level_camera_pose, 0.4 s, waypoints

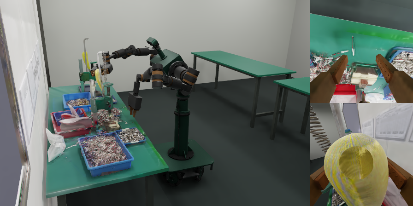R -387 454 1806, -6 7 -100, -99 15 7, 61. L -164 765 1851, -16 98 -8, 49 0 -87, 44. Base. Camera 845, 0 34 94, 100 0 0
R403614701494507400401515507061 L459691713484598492549500413044 B500500500

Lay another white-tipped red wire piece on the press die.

R403614702494507400401515507060 L461693722485599492547500412044 B500500499
